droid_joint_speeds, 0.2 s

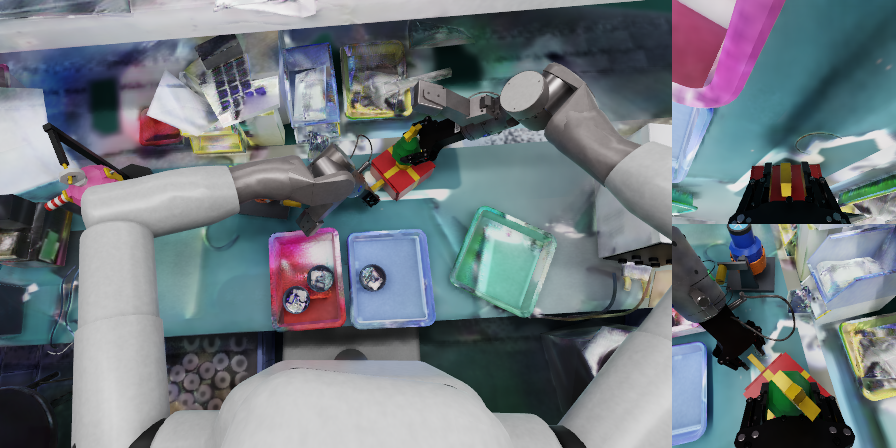R joints 96 44 -118 -75 60 7 49, 506 -124 144, 8 64 -76, 99 -12 1, 50. L joints -80 17 105 -82 79 -45 -19, 445 -45 35, 23 -30 -92, 79 61 0, 35. Camera 138 3 855, 27 4 -96, 1 -100 -4

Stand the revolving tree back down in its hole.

[-0.05, -0.02, 0.00, 0.07, 0.01, -0.07, 0.03, 0.90, 0.00, 0.00, 0.00, 0.00, 0.00, 0.00, 0.00, 0.50]
